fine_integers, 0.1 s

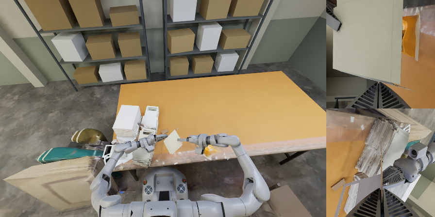R 481 -142 315, 34 76 -56, -28 65 71, 1. L 566 -44 236, 35 -92 -15, -10 12 -99, 0. Camera -42 -29 1333, 64 0 -77, -3 -100 -3
48131,-14247,31531,-1510,24347,11518,148,56593,-4435,23577,-4617,21939,-19019,0

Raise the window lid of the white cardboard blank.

48146,-14252,31533,-1525,24328,11514,0,56184,-4727,23087,-4735,21966,-18937,0
